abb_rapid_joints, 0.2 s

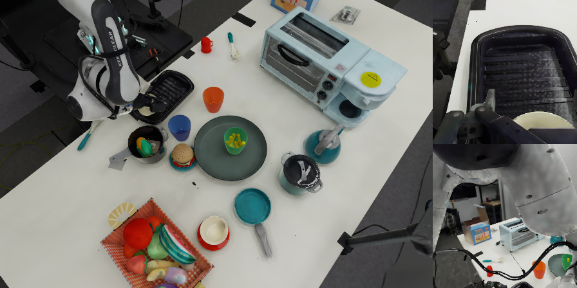R joints -11 26 -21 -137 56 110 12, 357 -57 40, 0 79 -61, 100 0 -1, 87. Camera 926 -401 880, -29 35 -89, 76 66 1
MoveAbsJ [-11.1,26.0,-21.3,-137.4,55.8,110.5,11.7], vmax, fine, tool0;
g_MoveTo 87.4;

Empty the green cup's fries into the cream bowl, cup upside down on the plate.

MoveAbsJ [-10.7,24.9,-21.6,-137.8,55.4,110.8,12.4], vmax, fine, tool0;
g_MoveTo 87.8;
